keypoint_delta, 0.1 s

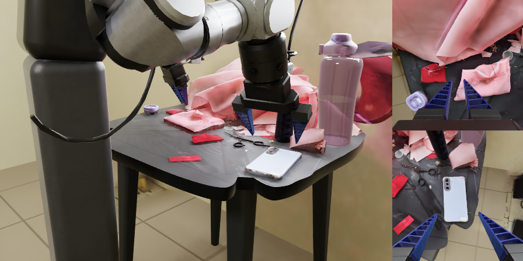R 175 240 750, 26 88 39, 83 0 -55, 102. L -41 266 1206, 35 91 20, 48 1 -88, 30. Camera 330, 0 29 96, 100 0 0

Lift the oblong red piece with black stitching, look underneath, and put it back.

R488477473504498509509497500 L518492461502500492499501501
